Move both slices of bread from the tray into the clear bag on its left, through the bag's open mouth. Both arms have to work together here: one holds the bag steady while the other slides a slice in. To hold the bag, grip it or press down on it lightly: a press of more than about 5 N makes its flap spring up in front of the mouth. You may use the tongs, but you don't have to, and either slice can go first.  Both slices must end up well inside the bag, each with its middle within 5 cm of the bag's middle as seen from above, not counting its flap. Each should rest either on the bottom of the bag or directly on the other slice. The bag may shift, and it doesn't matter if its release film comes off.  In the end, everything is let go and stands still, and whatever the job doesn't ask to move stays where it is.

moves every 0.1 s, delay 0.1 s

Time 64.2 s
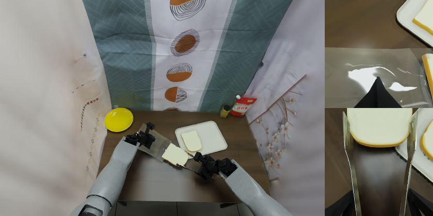C553 R551733321456586527553500585068e608644212 L489731363551573546577485438000e447647240 E500553

R476504518
R472506519
R470507518
R470507520
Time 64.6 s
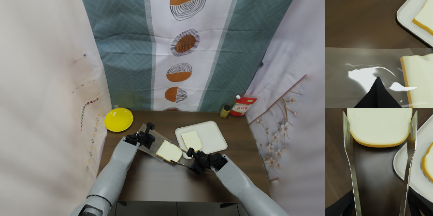C553 R541736327455585526552501586068e601647219 L489731363551573546577485438000e447647240 E500553

R471507521
R472506521
R472504521
R474503519
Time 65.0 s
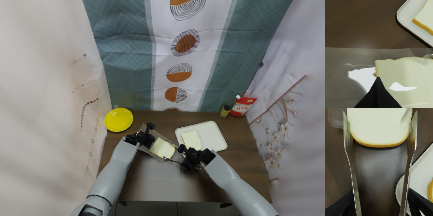C553 R531739334456586526552501585068e592648227 L489731363551573546577485438000e447647240 E500553

R477502516
R483501512
R487501510
R489500508
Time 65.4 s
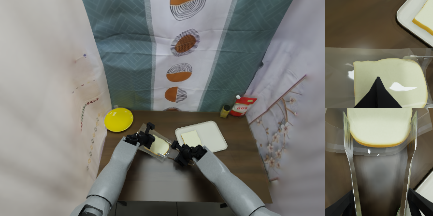C553 R523740339455585526552501585068e585649232 L489731363551573546577485438000e447647240 E500553

R490500508
R491500506
R492499505
R493499505
